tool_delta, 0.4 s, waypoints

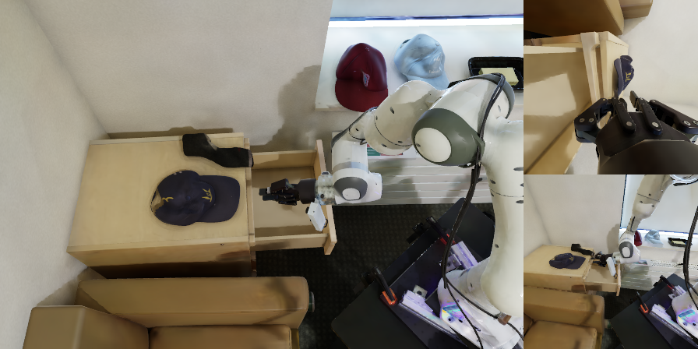R 9 1148 520, -95 30 6, -30 -95 5, 34. Camera 1196, 0 89 46, 100 0 0

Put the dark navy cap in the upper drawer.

R499503596501501496500
